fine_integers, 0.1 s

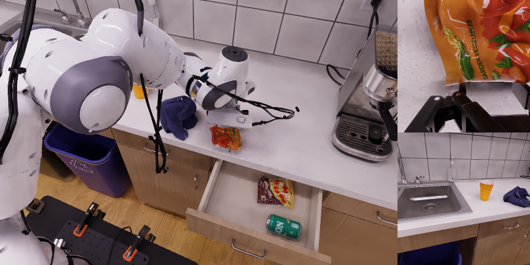R 628 -232 199, 12 3 -99, -25 97 0, 60. Camera 3 -385 942, 59 24 -77, 38 -92 0
62800,-23205,19928,-3820,29930,255,6046

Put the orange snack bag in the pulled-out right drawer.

62242,-23589,20423,-2614,29777,161,5991
